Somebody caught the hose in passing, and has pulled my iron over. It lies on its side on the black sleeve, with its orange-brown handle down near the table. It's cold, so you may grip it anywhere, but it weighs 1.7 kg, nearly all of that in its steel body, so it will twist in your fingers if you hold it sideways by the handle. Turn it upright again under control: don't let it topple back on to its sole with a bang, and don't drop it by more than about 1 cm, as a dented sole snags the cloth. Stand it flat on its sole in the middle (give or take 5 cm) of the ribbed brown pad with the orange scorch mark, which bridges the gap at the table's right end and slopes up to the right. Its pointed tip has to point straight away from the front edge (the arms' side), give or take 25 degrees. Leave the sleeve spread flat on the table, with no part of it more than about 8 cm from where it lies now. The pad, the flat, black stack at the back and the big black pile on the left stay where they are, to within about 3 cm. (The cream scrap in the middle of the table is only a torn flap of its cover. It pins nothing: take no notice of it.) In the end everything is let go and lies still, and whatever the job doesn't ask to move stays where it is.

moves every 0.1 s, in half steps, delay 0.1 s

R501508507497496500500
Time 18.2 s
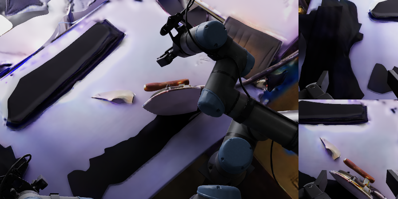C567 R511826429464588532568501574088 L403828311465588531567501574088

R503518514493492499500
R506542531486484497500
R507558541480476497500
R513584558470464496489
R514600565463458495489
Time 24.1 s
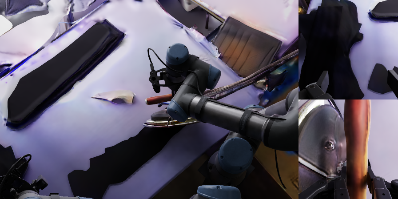C567 R522903417502599490482510598031 L403828311465588531567501574088

R512498445
R512500445
R512504448
R512506450
R510508456
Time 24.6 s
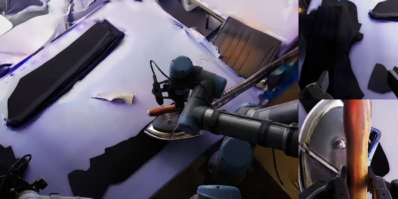C567 R524902405502599490482510598031 L403828311465588531567501574088

R508508460
R508510466
R507512467
R507512473
R506510477
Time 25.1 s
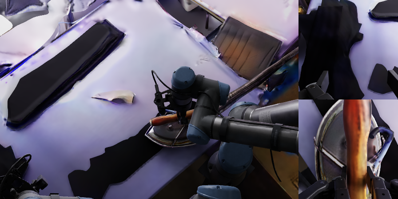C567 R526904396502599490482510598030 L403828311465588531567501574088

R503506486
R501504490
R501502496
hold
hold
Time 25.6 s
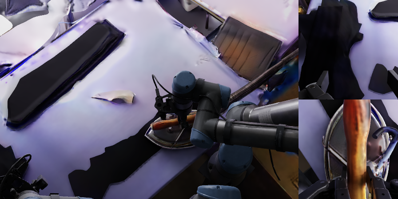C567 R526905394502599490482510598029 L403828311465588531567501574088

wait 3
R501496501
R501492504
R504484513
R506478523
R514476534500504500490
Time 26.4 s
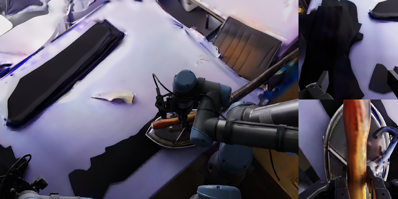C567 R527904395502599490482510598029 L403828311465588531567501574088

R519478541
R524482547501508501490
R524486549501508501490
R529488551503512500490
R527488552503512500490
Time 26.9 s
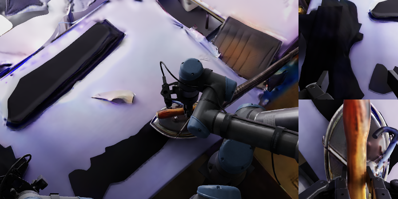C567 R533900404502599490487510599029 L403828311465588531567501574088

R530490552503514500490
R531492554501514501490
R531492554503516500490
R531492554504518501490
R533494552504518501490
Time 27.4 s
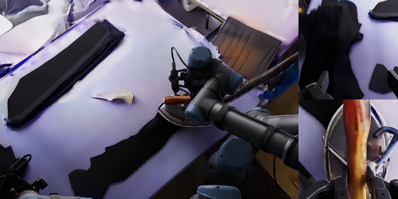C567 R540899415501600491498509600029 L403828311465588531567501574088

R533494552504518501490
R534494551503518500490
R533494552503520500490
R536496552504522501490
R536496552504522501490
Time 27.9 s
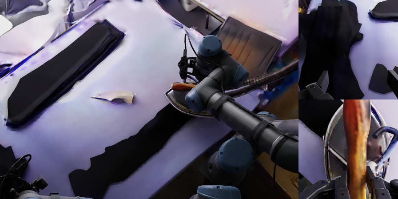C567 R548898426499600493513507599029 L403828311465588531567501574088

R537496551504520501490
R537496551503520500490
R538496549503520500490
R537496551503522500490
R538496549504522501490
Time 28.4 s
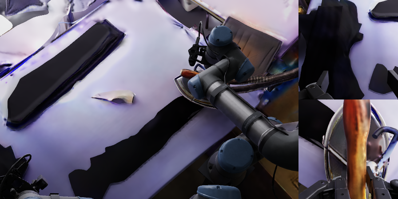C567 R556898436498600495530505595029 L403828311465588531567501574088

R538498549504522501490
R541496549506520500490
R540496551503520500490
R541496549503520500490
R540498548503520500490
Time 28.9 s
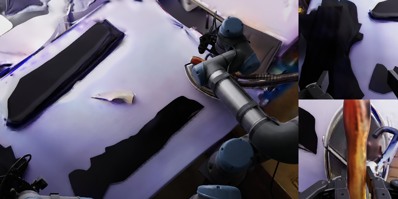C567 R565897447497600497545504589029 L403828311465588531567501574088

R541498546504518501490
R541498546504518499490
R543498548503518500490
R541498546503518500490
R545496548504516501490
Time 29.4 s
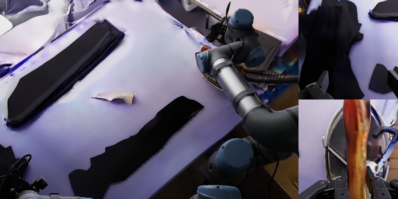C567 R574898456497600499557502582029 L403828311465588531567501574088

R543496545503514500490
R544496546503514500490
R545498545503514500490
R547498544503512500490
R545498545503510500490
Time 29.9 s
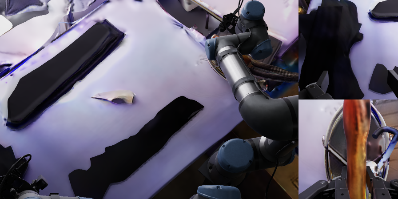C567 R584898466497600501566501575029 L403828311465588531567501574088

R545498545503508500490
R547498544503508500490
R547496544503508500490
R547498544503506500490
R544498538
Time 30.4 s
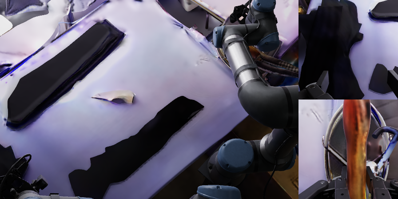C567 R595898475497600502571501570029 L403828311465588531567501574088

R543498537
R530496527
R521498521
R509498508
R504498507
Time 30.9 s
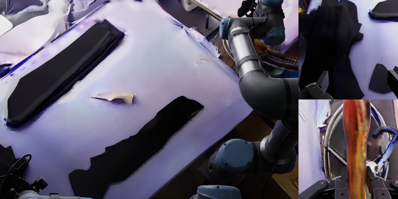C567 R602898480497600503572500570029 L403828311465588531567501574088

hold
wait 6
R499500501501502499490
R497504500503502497490
R494512497504502493490
R493520493506500491490
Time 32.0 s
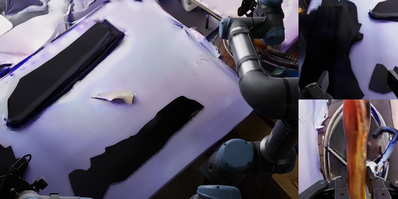C567 R602898481498600504572498569029 L403828311465588531567501574088

R491520494506500491490
R496516496507500493490
R499512499506500494490
R500510497504500496490
R499506499
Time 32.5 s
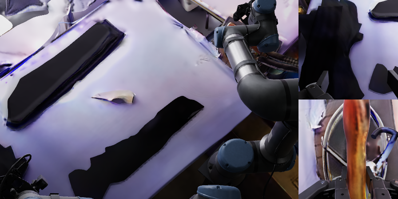C567 R600902481504600509572491569029 L403828311465588531567501574088

R500506497
R500504497
R500504497
R501504499
R501504499
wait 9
R501504499501500499519
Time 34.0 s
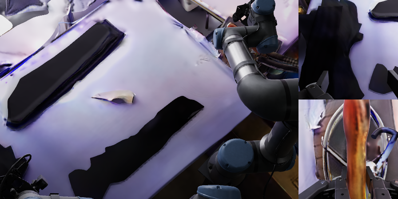C567 R600902481504599510572490569029 L403828311465588531567501574088

R501504499501500499519
R501502499500500497519
R501498499499500499514
R499488496
R499476496
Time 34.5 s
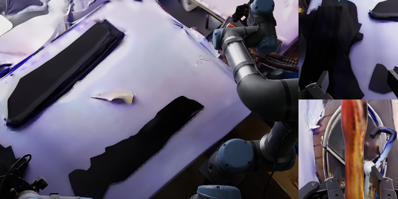C567 R600902481505599510572489569048 L403828311465588531567501574088

R496444493499500501506
R496422490499500501506
R493392487500500500534
R493382487500500500529
R493384487500500500533
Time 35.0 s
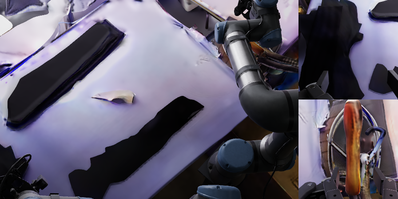C567 R599886479505599510572490569060 L403828311465588531567501574088

R494396489500500500522
R496428490500500500510
R497452494
R500484497
R500492497
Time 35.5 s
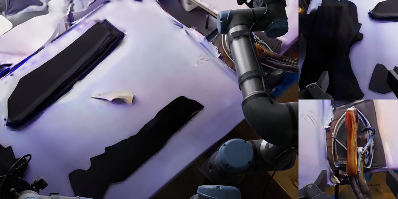C567 R599868477505599510572489569087 L403828311465588531567501574088

hold
hold
hold
hold
hold
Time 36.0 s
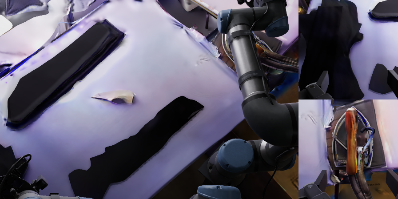C567 R599867477505599510572489569087 L403828311465588531567501574088

hold
hold
hold
hold
hold
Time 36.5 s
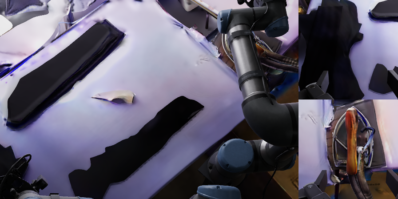C567 R599867477505599510572489569087 L403828311465588531567501574088

hold
hold
hold
hold
hold
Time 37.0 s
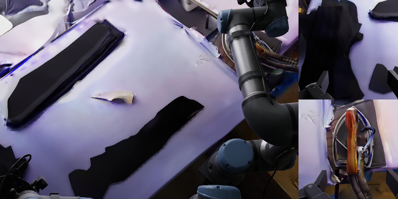C567 R599867477505599510572490569087 L403828311465588531567501574088

done
